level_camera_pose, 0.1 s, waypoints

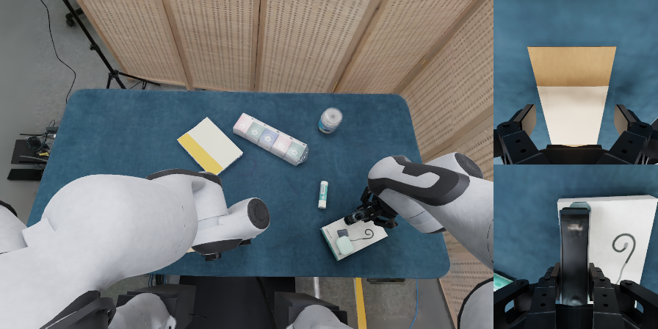R 388 780 160, -23 97 -10, 36 -1 -93, 24. L -119 833 87, -49 87 -7, 14 0 -99, 76. Camera 858, 2 92 38, 100 -2 0
R597695290477597490536499407024 L470708272451587493514500401076

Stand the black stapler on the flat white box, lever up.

R596701286478597491538500408000 L470708272451587493514499401076
